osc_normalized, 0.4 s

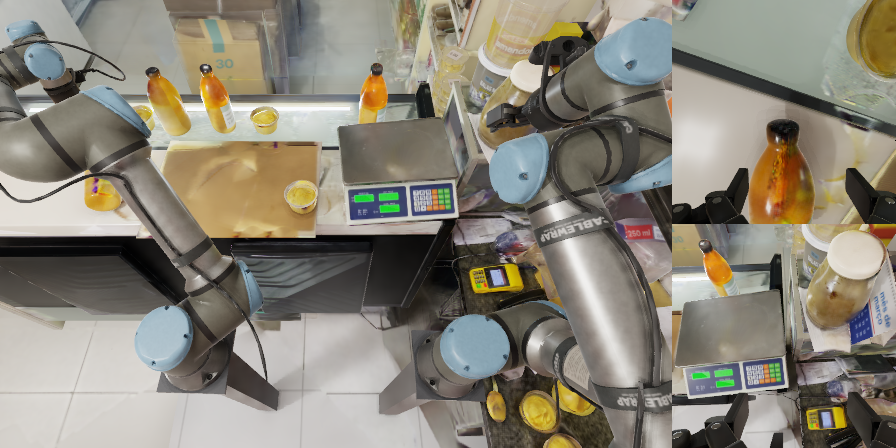R 371 -376 424, 50 -2 -87, -1 -100 2, 88. L 622 721 105, -18 -10 -98, 37 -93 3, 87. Camera -170 -32 956, 51 1 -86, 2 -100 1

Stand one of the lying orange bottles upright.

[0.000, 0.000, 0.000, 0.000, 0.000, 0.000, -1.00, -0.090, 0.007, 0.018, 0.016, 0.052, -0.028, -0.99]
